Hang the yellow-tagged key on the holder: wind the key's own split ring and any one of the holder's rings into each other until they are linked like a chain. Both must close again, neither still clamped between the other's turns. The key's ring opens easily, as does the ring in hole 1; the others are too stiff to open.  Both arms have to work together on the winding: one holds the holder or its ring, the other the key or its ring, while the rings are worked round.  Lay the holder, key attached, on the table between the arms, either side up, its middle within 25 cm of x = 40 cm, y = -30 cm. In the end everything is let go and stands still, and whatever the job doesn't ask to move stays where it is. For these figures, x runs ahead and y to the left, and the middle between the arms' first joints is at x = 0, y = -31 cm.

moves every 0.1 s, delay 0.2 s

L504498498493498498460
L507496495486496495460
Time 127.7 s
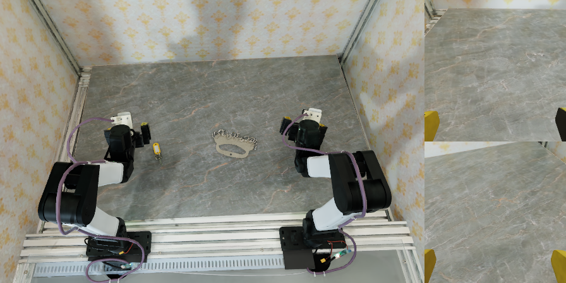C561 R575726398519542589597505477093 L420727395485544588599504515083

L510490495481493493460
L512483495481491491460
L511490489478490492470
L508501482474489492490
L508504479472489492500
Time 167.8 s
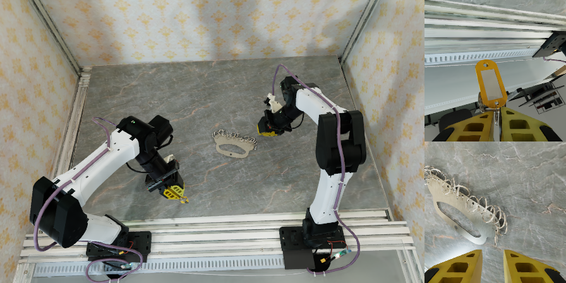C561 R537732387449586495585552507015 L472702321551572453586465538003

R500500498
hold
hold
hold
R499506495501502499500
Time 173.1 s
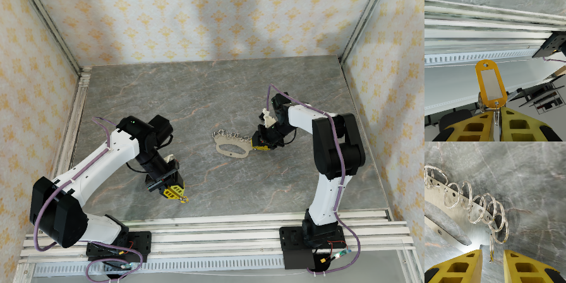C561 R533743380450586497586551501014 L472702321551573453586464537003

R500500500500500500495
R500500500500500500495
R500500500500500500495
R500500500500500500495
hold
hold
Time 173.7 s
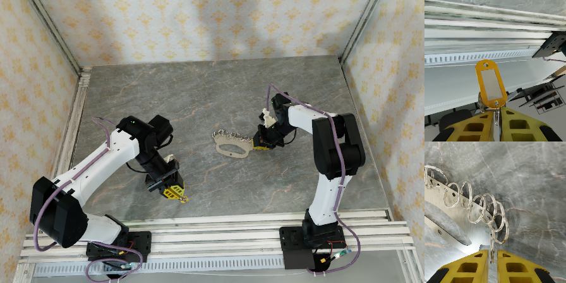C561 R533743380450586497586551501004 L472702321551573453586464537003

hold
hold
R500500500500500500508
hold
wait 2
R500480500505494498490
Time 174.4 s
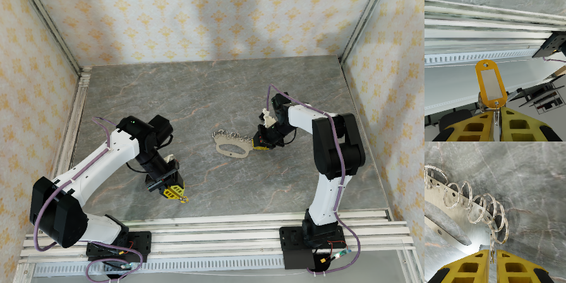C561 R533743380450586497586551501004 L472702321551573453586464537003

R500461499510489495497
R500443499516484493498
R500428499520481492498
R500424497523480492498
R501430492521480491498
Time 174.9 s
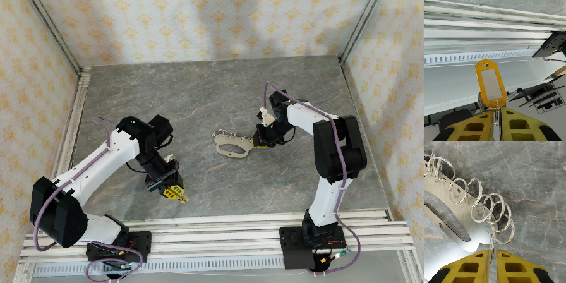C561 R532731380455589502588544518003 L472702321551573453586464537003

R502438486519480490498
R502441485519480489498
R502444483520480490498
R502445482521480490498
R501448480522481490498
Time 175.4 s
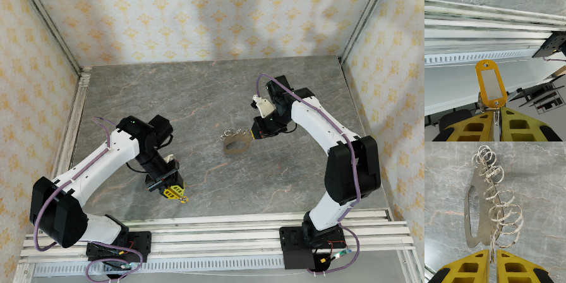C561 R530714376462592511584530544003 L472702321551573453586464537003

R500450479523481490498
R497458483523487499498
R496466487522493508498
R494475491521498516498
R488477495521498520498
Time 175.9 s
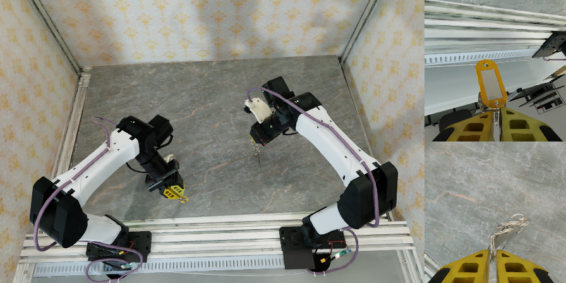C561 R529702367464591523575513564003 L472702321551573453586464537003

R480473500522497525498
R477467502523497528498
R475464501524496530498
R475462501524495531498
R474459500524494531498
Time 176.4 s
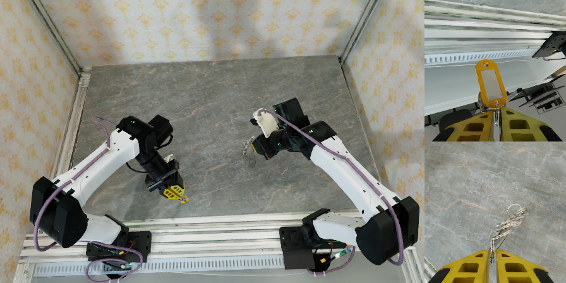C561 R526703361445575537571518568003 L472702321551573453586464537003

R474457500525493531498
R474454499525491531498
R475452498526490530498
R475450496527488530498
R476449494527488530498
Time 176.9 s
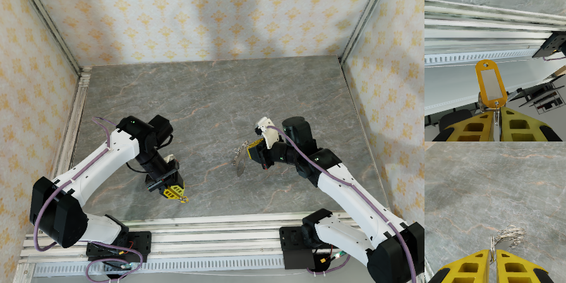C561 R520702358427553543562526574003 L472702321551573453586464537003

R477448491528486529498
R477446489529485529498
R478443487530484528498
R479443485531483527498
R481446484531483526498
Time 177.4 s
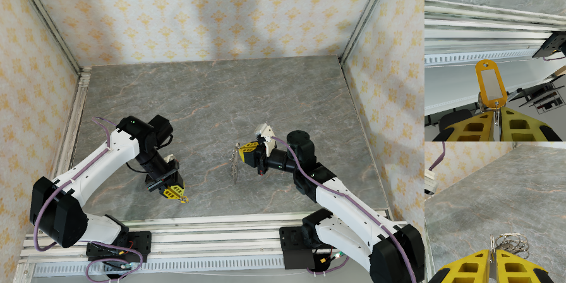C561 R512699355411522539544527586003 L472702321551573453586464537003

R482448482531483525498
R484447479532482524498
R485445477534482524498
R488451475534483518498
R489461473533484512498
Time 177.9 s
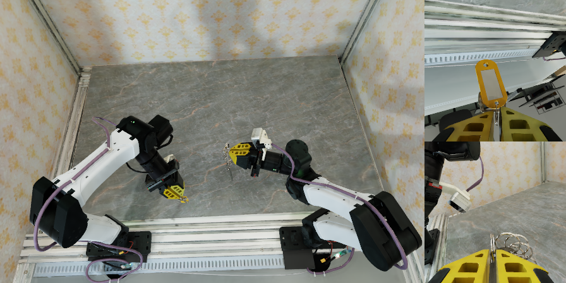C561 R505695353403498525525520595003 L472702321551573453586464537003

R491469472531485507498
R490478475530486504498
R489485478529486502498
R488486480529487502498
R487486481529487503498
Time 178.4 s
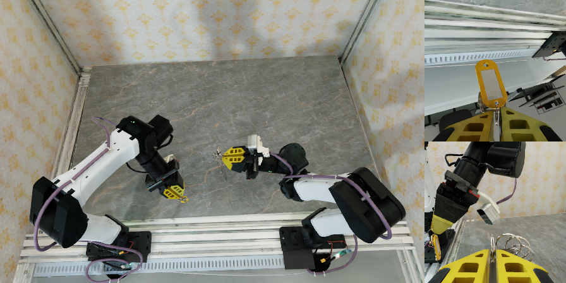C561 R500693345401491505505501600003 L472702321551573453586464537003

R487486482529487504498
R487488484528487505498
R487488485528487506498
R487488485528486507498
R487489484528486507498
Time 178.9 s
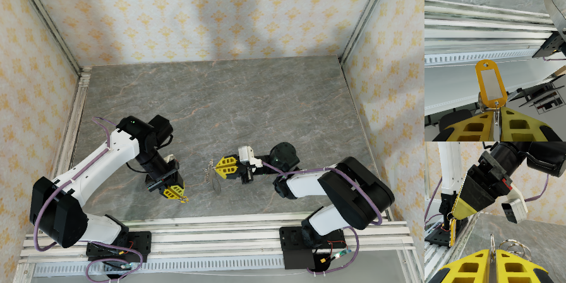C561 R494697338401494485487480597003 L472702321551573453586464537003

R487490484528486508498
R487492484527486508498
R491490490521490508498
R492490491520491508498
R493490492518491508498
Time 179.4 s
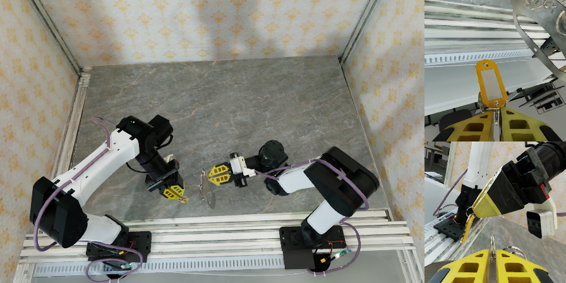C561 R490700332405496469472462588003 L472702321551573453586464537003

R492490492518491508498
R494490494515493507498
R495490495514494507498
R494491495513494507498
R493493496513493507498
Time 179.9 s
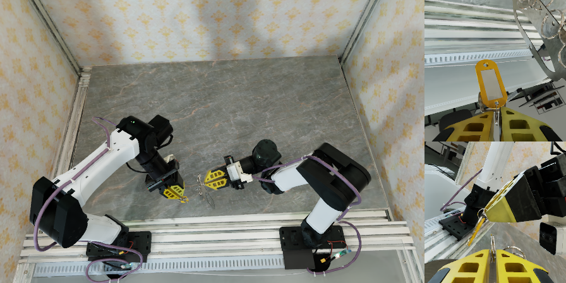C561 R488701329408497461467453582003 L472702321551573453586464537003

R493493496513493507498
R494491496513494507498
R496489497511495507498
R497489498509497506498
R498490500507498505498
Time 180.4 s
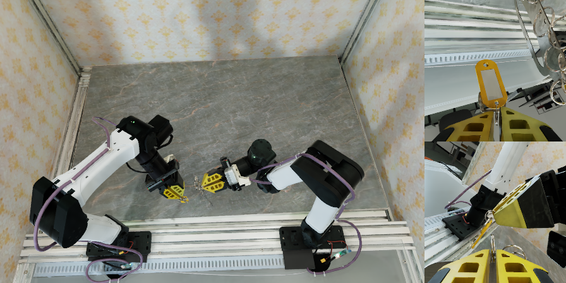C561 R486702327411497455463446576003 L472702321551573453586464537003

R498489501507498505498
R498489501506498505498
R498489502506498505498
R498490502506499504498
R500493501504499503498
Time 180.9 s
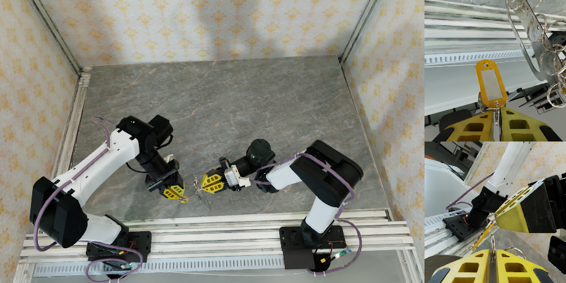C561 R486701327412497453463444574003 L472702321551573453586464537003

R500496500503500502498
R501497500
R501497500
R500497500
R500497500
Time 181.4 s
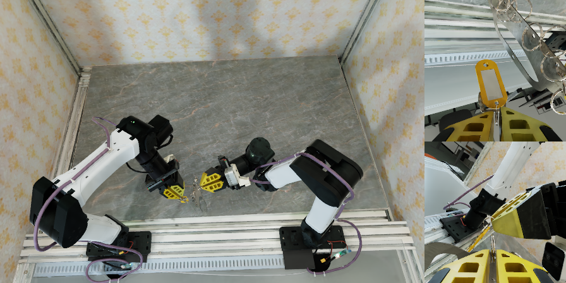C561 R485700327412497452463441572003 L472702321551573453586464537003

R500497500
R501497500
R501497500
hold
hold
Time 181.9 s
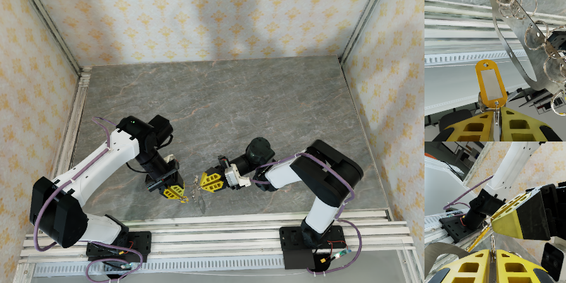C561 R486700327412496452464440571003 L472702321551573453586464537003

hold
hold
hold
hold
hold
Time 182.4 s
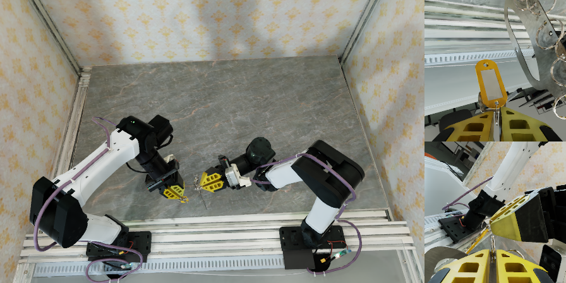C561 R486699327412496452464440571003 L472702321551573453586464537003

hold
hold
hold
hold
hold
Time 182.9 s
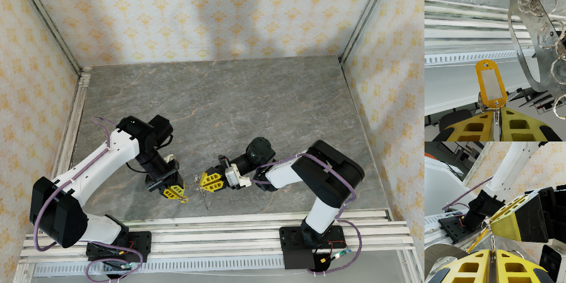C561 R486699327412496452464440571003 L472702321551573453586464537003

hold
hold
hold
hold
hold
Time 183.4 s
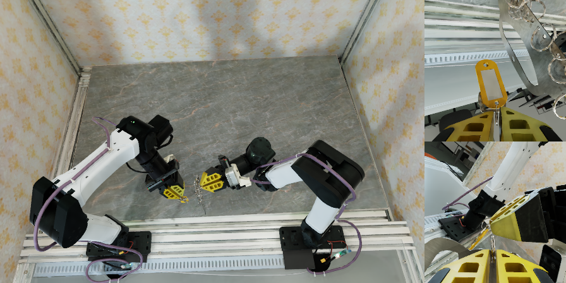C561 R486699327412496452464440571003 L472702321551573453586464537003

hold
hold
hold
hold
hold
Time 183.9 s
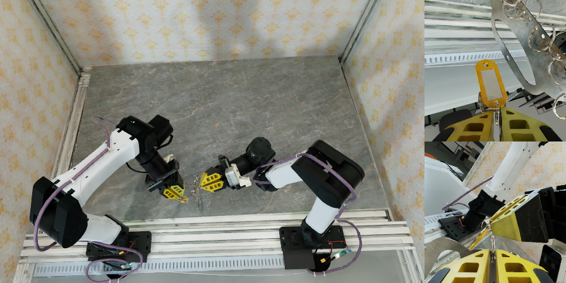C561 R486699327412496452464440571003 L472702321551573453586464537003

hold
hold
hold
hold
hold
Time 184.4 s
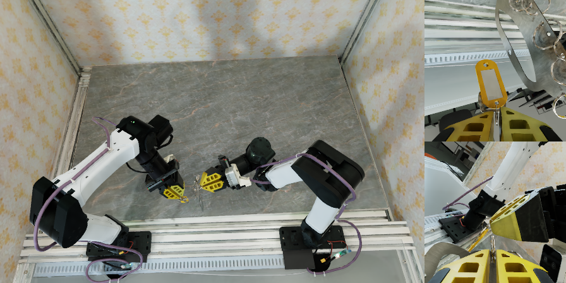C561 R486699327412496452464440571003 L472702321551573453586464537003

hold
hold
hold
hold
hold
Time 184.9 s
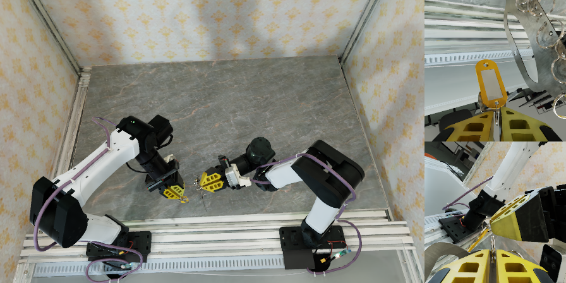C561 R486699327412496452464440571003 L472702321551573453586464537003

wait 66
L504498502
L508497503
L512496504
L513496506
L512498507
L512500508
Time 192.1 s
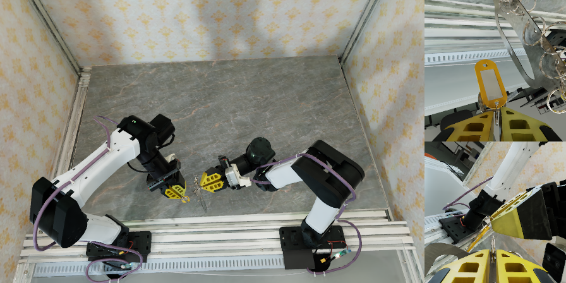C561 R486699327412496452464440571003 L474700321550573453586464536003

L513500507
L513499507
L512500507
L510501508
L508502507
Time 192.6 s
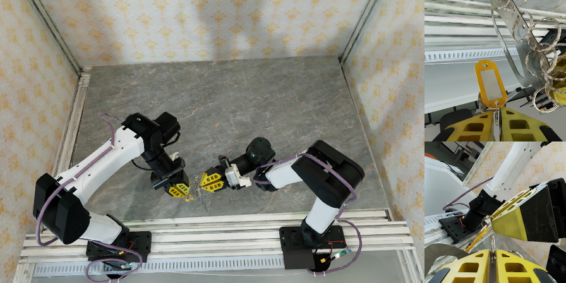C561 R486699327412496452464440571003 L476699321549573453586465537003

L508502507
L507502507
L507502507
L507502506
L505500503
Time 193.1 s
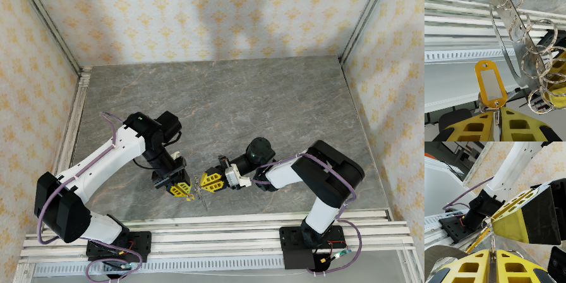C561 R486699327412496452464440571003 L477700323549573453586466537003

L503499501
hold
hold
hold
hold
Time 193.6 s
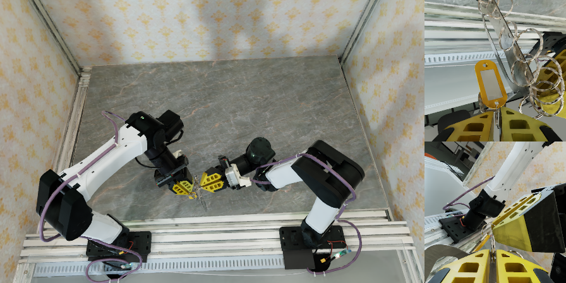C561 R486699327412497452464440571003 L478700323550573453586465537003

hold
hold
hold
hold
hold
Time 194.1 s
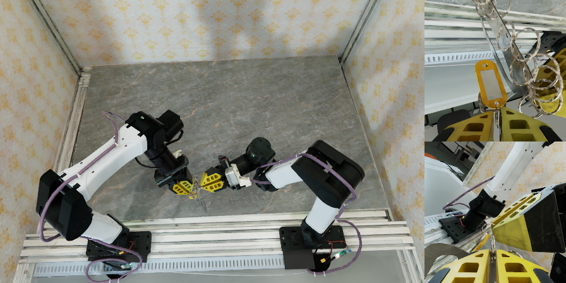C561 R486699327412497452464440571003 L479700323551573453586464537003

hold
hold
hold
hold
hold
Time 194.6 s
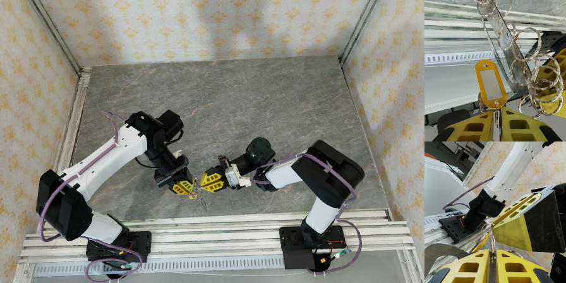C561 R486699327412497452464440571003 L479700323551573453586464537003

hold
hold
hold
hold
hold
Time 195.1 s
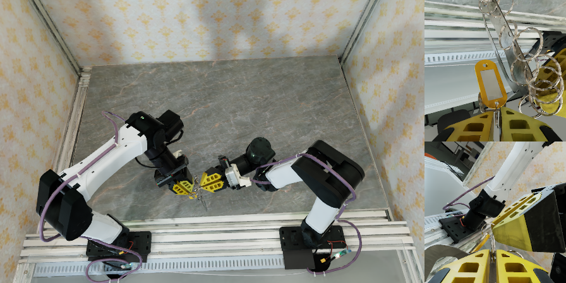C561 R486699327412497452464440571003 L479700323551573453586464537003

hold
hold
hold
hold
hold
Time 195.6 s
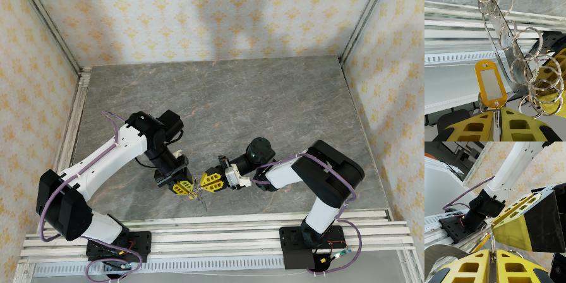C561 R486699327412497452464440571003 L479700323551573453586464537003

hold
hold
hold
hold
hold
